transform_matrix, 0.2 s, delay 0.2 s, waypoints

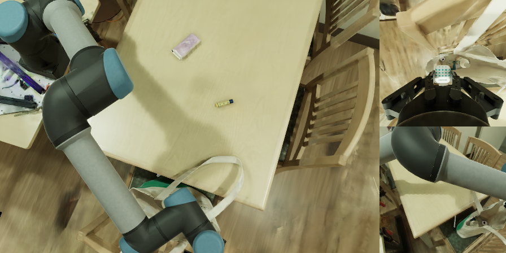R 764 -426 73, 0 0 -100, -100 9 0, 41. Camera 681 -322 1119, -7 21 -97, 95 31 0
matrix: -0.093 -0.996 0.004 0.764 -0.996 0.093 0.001 -0.426 -0.002 -0.003 -1.000 0.073; gripper: 0.041

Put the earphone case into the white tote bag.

matrix: -0.109 -0.994 -0.001 0.763 -0.994 0.109 0.002 -0.426 -0.002 0.002 -1.000 0.041; gripper: 0.001
